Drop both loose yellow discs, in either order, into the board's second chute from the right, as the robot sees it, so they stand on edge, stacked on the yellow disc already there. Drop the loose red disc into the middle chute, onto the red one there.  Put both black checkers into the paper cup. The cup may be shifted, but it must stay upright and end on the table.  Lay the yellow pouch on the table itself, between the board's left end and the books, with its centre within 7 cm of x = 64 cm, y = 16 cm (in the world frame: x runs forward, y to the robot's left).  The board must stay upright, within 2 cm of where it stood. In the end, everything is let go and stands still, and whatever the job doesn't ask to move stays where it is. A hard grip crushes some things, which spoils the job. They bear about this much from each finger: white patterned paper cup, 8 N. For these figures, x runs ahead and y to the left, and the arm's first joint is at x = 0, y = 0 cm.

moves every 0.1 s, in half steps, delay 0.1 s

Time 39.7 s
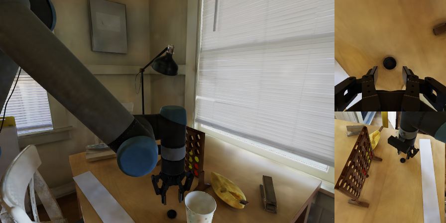C513 R507601362499600500598501520044

R500510500
hold
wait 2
R502510499
R500522500
R500538500
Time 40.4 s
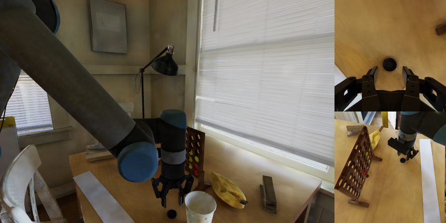C513 R508604362499600500598501520044

R499544498
R499538498
R499528498
R500512500
R500506500
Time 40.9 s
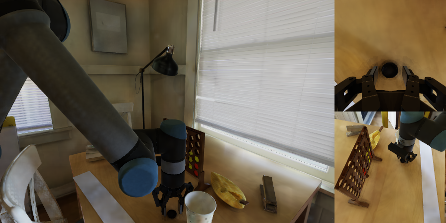C513 R507611362499600500598501520044

hold
hold
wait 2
R500500500499500498460
R498498501499500498460
R498498501500500500460
